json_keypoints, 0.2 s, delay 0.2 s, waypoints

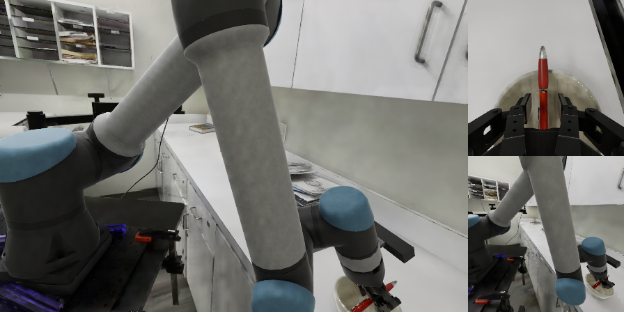R 665 10 59, 48 16 -86, 32 -95 0, 34. Camera 338 -369 490, 1 95 -32, 100 1 7
{"arm": {"points": [608.2, -9.9, 162.5, 656.8, 35.4, 59.0, 674.1, -15.8, 58.8]}}

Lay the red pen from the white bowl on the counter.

{"arm": {"points": [611.4, -8.0, 161.5, 665.5, 21.1, 57.9, 671.9, 2.0, 57.8]}}
